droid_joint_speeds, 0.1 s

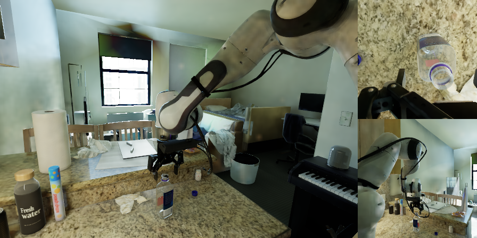R joints -7 29 25 -114 -18 139 28, 577 182 168, -2 0 -100, -5 100 0, 89. Camera -15 469 541, 85 -48 -19, -49 -87 3

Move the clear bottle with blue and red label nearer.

[0.00, 0.01, 0.00, 0.01, 0.01, -0.01, -0.01, 0.45]
